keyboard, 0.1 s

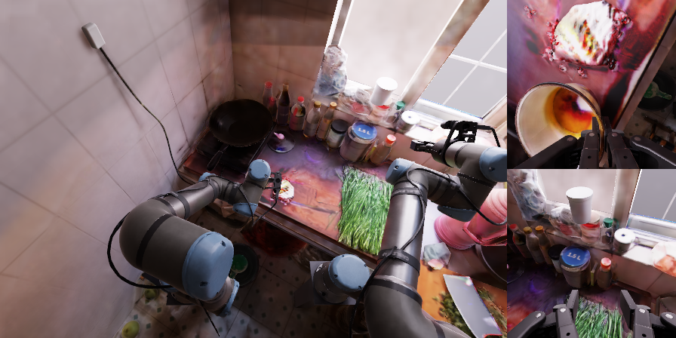R 591 668 538, 9 66 75, 99 -1 -11, 53. L 28 997 538, 2 96 27, -8 27 -96, 8. Camera 1809, 1 84 54, 100 -1 0

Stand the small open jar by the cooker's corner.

R> x1 L> x8
